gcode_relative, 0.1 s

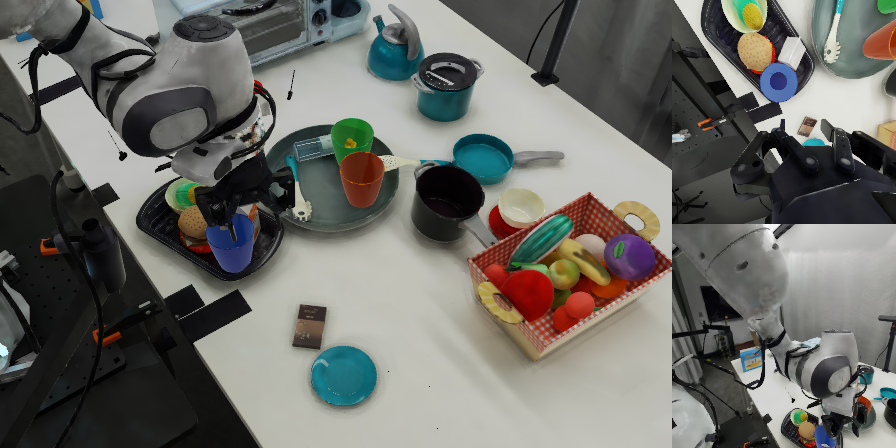R 393 -145 148, 4 -10 -99, 92 -38 8, 64. Camera 102 -756 982, 37 51 -78, 81 -58 0

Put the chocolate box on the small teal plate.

G91 G1 X1.2 Y-13.3 Z-6.2 A1.0 B0.1 C-2.6 S63.9
